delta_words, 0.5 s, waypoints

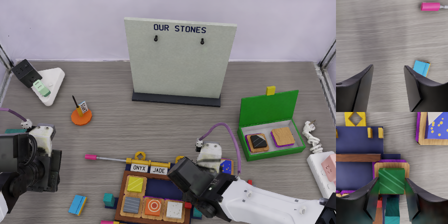R 90 824 276, 5 82 57, 99 1 -11, 40. L -312 769 291, 2 83 55, 99 4 -10, 48. Camera 861, 0 84 54, 100 -1 0

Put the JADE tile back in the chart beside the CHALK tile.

R near 3 tipaway 0 open 15 L right 9 down 1 away 5 tipaway 1 cw 3 tipright 2 close 1
